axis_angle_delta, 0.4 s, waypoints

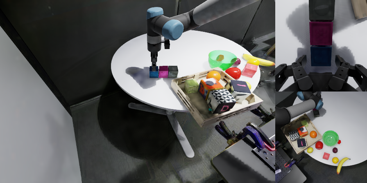R 718 208 75, 0 0 -100, -87 50 0, 68. Camera 126 542 548, 66 -23 -71, -41 -91 -8

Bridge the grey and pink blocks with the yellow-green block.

position: -12.4 -8.0 1.0; rotation: -0.01 -0.01 1.00 7.5; gripper: 6.8
